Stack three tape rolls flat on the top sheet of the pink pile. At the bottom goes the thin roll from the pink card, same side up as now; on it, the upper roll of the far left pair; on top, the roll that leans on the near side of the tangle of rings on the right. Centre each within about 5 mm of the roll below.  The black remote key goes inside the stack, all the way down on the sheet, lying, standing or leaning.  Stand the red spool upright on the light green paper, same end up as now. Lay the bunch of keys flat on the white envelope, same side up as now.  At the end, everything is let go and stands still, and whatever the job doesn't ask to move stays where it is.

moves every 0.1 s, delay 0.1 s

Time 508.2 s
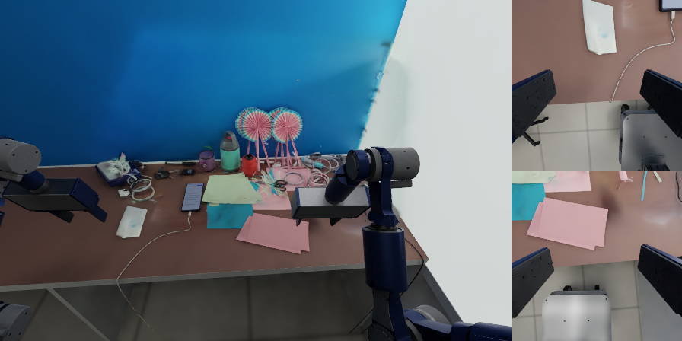C539 R543629358498592539600500503087e561609283 L383631361500595531600499502087e382606287 E500539

B518496499
B519496499
B519496499
B519496499
B519496499
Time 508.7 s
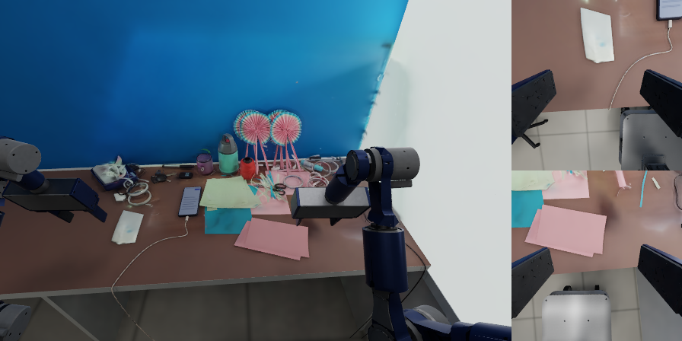C539 R541632357499592539600500502087e558612282 L381634362501595531600499501087e379610287 E500539

B518496499
B518495498
B518495498
B519496499
B519496499
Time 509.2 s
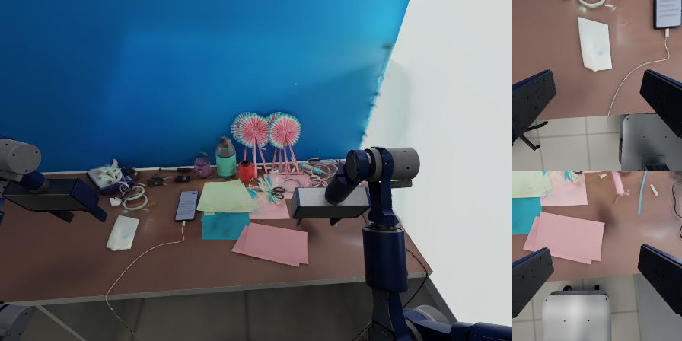C539 R541631362499592539600500502087e558611288 L381633367501595531600499501087e379609292 E500539

B519496499
B519496499
B519496499
B519496499
B519496499
